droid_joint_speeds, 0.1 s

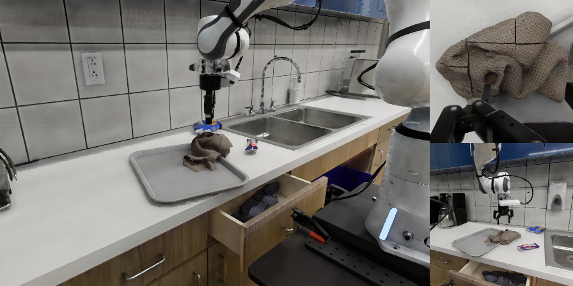R joints -21 26 22 -107 -13 132 -39, 638 -2 139, 2 1 -100, -70 72 0, 84. Camera -122 649 397, 71 -63 -32, -67 -75 0

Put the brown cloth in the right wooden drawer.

[-0.04, 0.01, 0.04, 0.00, -0.03, -0.01, 0.01, 0.05]
